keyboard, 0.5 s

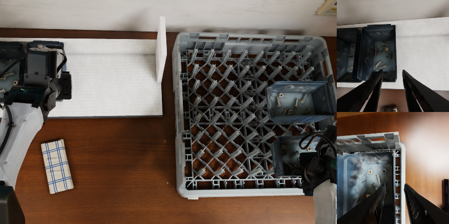R 462 796 116, 44 89 9, 1 9 -100, 40. L -225 828 369, -9 82 56, 100 7 5, 41. Camera 953, 10 94 33, 99 -10 0

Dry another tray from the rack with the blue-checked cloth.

R> d2 f5 w1 L> d4 f28 s115 k5 q7 l2 z27
